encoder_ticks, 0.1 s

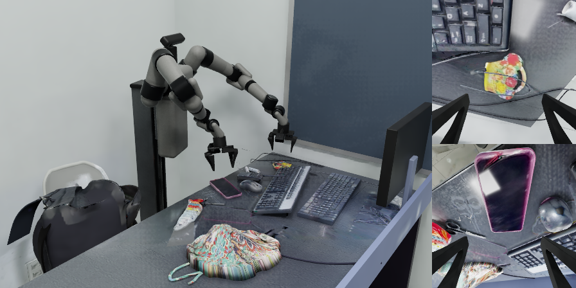R joints -71 38 -113 -129 -38 57 -62, 271 -94 105, 22 -23 -95, 72 69 0, 89. L joints -49 48 -61 -97 -15 38 -69, 467 226 101, -1 1 -100, -100 -4 1, 89. Camera 833 -1713 839, -32 88 -34, 94 35 0
1236,2486,766,577,1615,2701,1338,89,1492,2597,1360,949,1882,2478,1269,89

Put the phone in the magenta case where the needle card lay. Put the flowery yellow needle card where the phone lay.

1283,2425,741,643,1587,2716,1352,89,1537,2554,1362,1005,1855,2448,1294,89
